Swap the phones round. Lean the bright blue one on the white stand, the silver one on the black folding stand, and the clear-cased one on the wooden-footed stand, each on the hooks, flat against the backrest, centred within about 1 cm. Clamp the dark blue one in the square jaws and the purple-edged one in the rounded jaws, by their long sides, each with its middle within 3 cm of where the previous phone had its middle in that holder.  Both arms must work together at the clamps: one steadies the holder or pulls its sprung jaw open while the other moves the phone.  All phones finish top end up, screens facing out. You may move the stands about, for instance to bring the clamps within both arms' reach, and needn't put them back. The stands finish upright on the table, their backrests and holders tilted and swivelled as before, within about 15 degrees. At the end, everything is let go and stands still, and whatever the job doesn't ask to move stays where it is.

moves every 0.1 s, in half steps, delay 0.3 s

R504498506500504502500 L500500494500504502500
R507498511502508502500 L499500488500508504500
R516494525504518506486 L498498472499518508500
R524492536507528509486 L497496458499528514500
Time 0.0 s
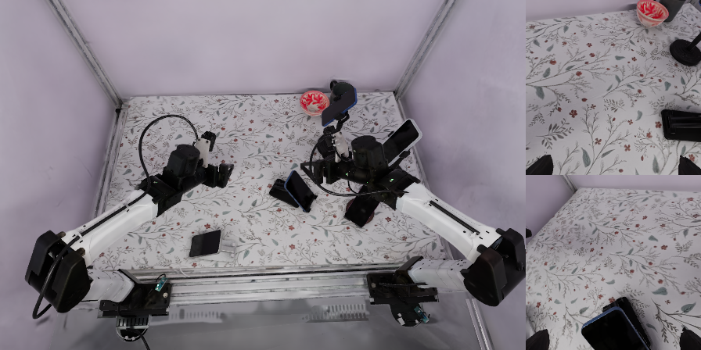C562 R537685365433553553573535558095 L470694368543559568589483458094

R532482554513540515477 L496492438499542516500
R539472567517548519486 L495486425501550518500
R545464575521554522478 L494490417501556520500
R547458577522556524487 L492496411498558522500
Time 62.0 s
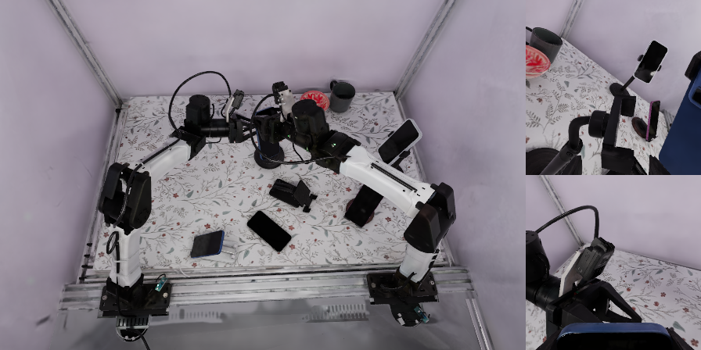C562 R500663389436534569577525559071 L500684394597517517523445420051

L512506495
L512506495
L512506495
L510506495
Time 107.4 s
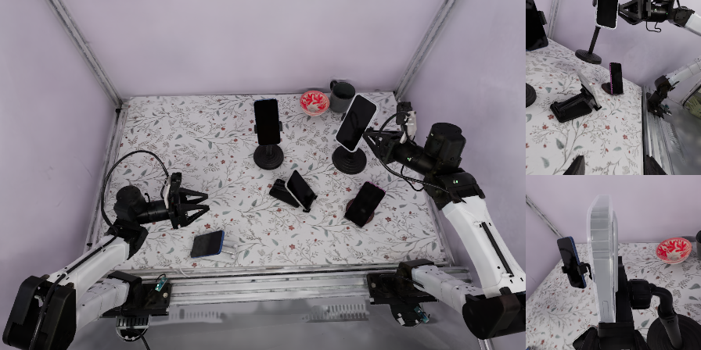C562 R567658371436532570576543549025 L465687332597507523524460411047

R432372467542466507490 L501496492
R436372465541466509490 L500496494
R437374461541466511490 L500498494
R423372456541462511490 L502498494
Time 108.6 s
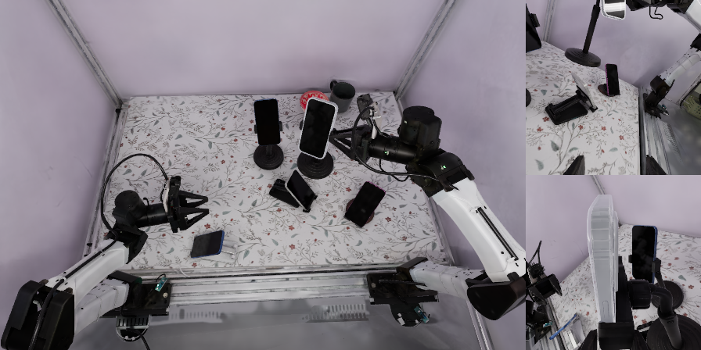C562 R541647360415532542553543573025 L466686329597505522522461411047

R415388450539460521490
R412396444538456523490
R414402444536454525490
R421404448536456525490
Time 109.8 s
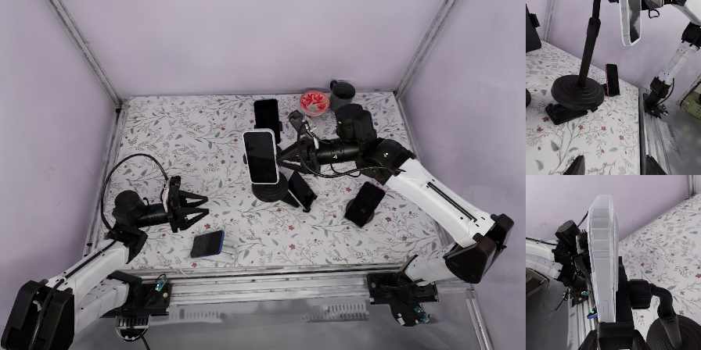C562 R509654346406535502519547586025 L466686329597505522522461411047

R463480457534450534490
R471502460530450532490
R477516458526452530490
R483514459524454530490
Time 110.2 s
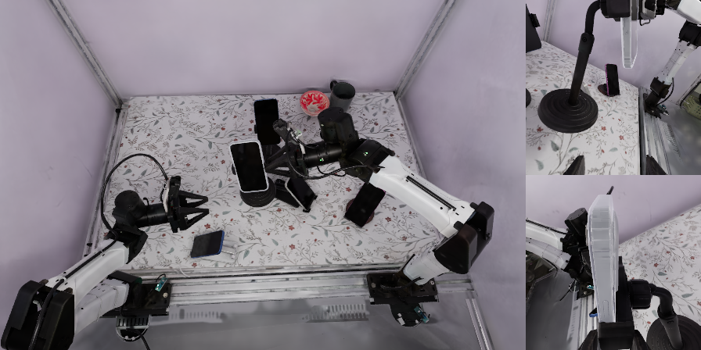C562 R502659344406533489505545589025 L466686329597505522522461411047

R487510461524456532490
R489504463524456534490
R490490465524460536490
R492480467524466536490
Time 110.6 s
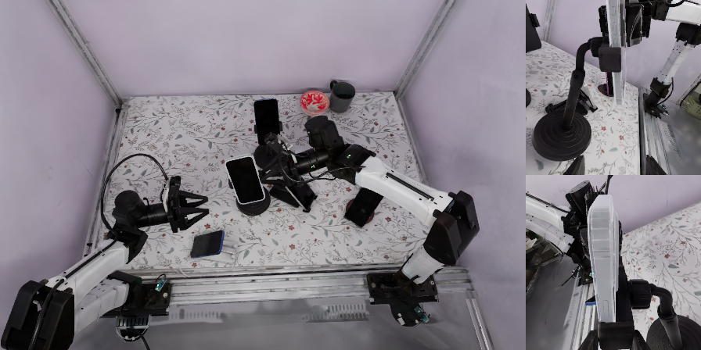C562 R499671343408533479496545589025 L466686329597505522522461411047

R494470472522472534490
R496464472520474531490
R496468476518476529490
R496474476514478525490
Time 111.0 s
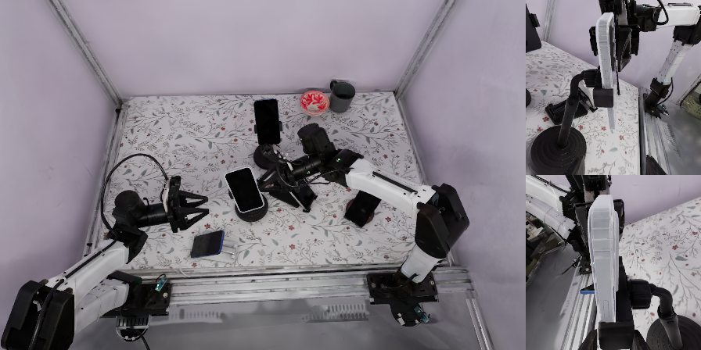C562 R498682341410533471488544589025 L466686329597505522522461411047

R496476476512480523490
R498482478509482519490
R498486478507484517490
R499492480505484512490
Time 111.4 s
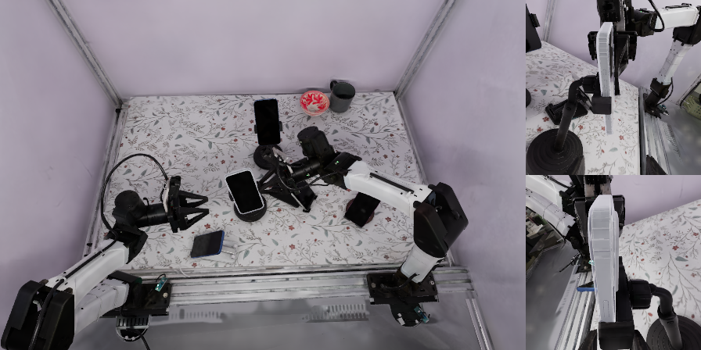C562 R498685341410532470486542590025 L466686329597505522522461411047

R499498480503486510490
R499500480501486508490
R501504480502488506490
R501510482500488506490
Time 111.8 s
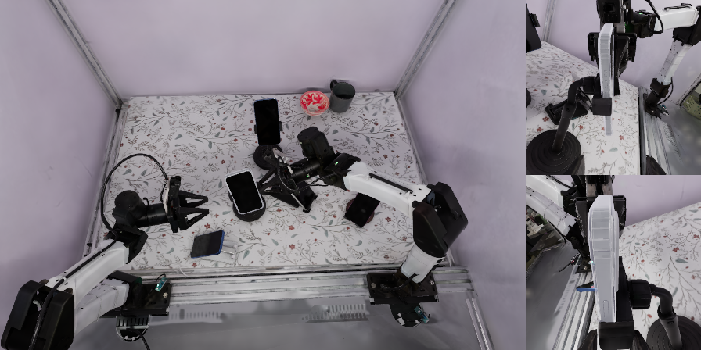C562 R498685341410531470484541590025 L466686329597505522522461411047

R501508482500488506490
R501508482500488506490
R501508482498490504490
R501508482498490504490
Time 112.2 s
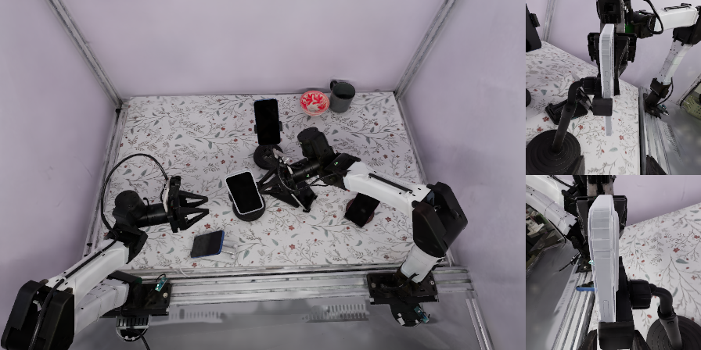C562 R498685341410531470484540590025 L466686329597505522522461411047

R501508482498490504490
R501508482498490504490
R501506482498490504490
R501506484498492502490
R503504486496494500490
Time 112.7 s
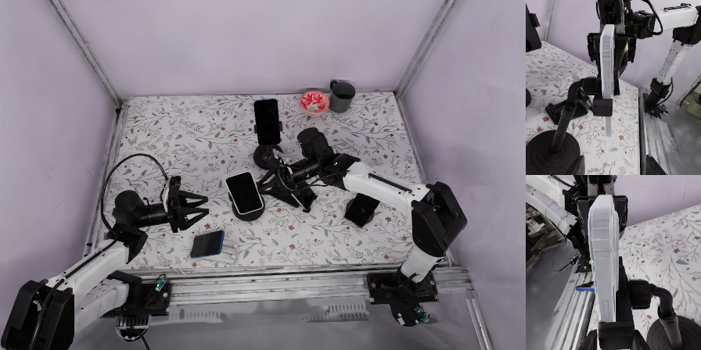C562 R498685341410530469483539590025 L466686329597505522522461411047

R503504486496494500490
R503504488496496500490
R503502490496496500490
R501502490
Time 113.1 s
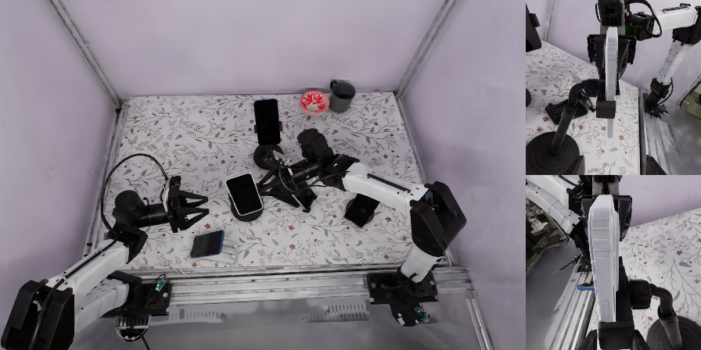C562 R498686340410529468480538590025 L466686329597505522522461411047

R500502494
R500502494
R500502496
hold
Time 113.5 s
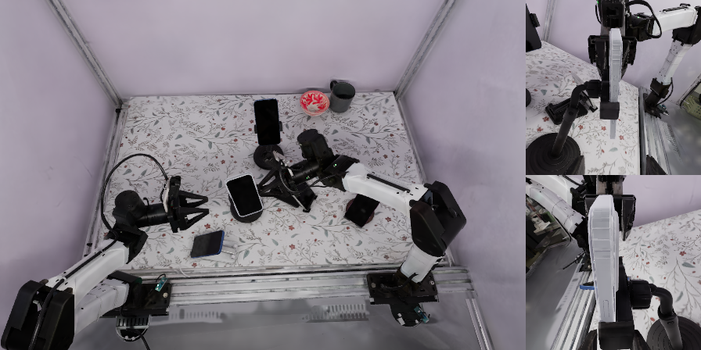C562 R498686339410528466478538590025 L466686329597505522522461411047

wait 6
R500502500498502498523 L506502500
R500502500498502498523 L512502503
R508500503498502498521 L522504506
R515498517502506498500 L527502512502498496500
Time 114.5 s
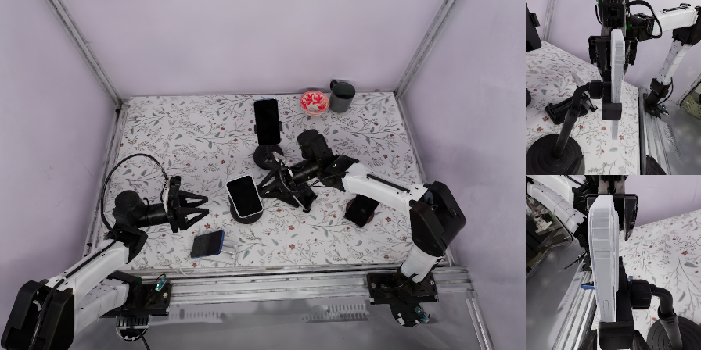C562 R498686339410528465478539589025 L466686329597505522522461411047

R532492532504508498500 L527496514504496494500
R545486537506510496500 L523490516509496493500
R553472540508514495505 L513482511511494493500
R557454540515520493505 L505478508511496493500
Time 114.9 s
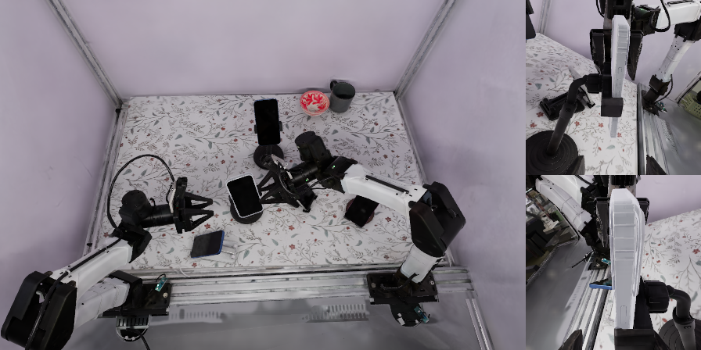C562 R498686336412527462475542587046 L468689329598507520521458412047

R542432529521528487511 L500478506508496495500
R528422524525538482508 L498482504508498495500
R512422527528548476513 L498484504506498496500
R502426532528556472509 L498484504506498496500
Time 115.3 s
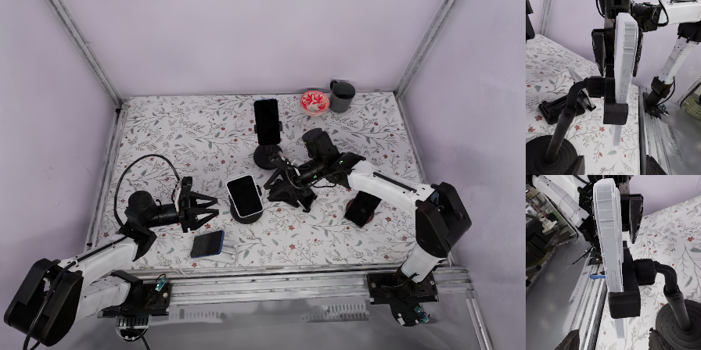C562 R504685338412530463480546586052 L472690330598506521522458412047

R490434531526560470514 L498488502504498496500
R485442537526566470509 L498490502
R481446539526570472514 L500492502
R481446541526574474509
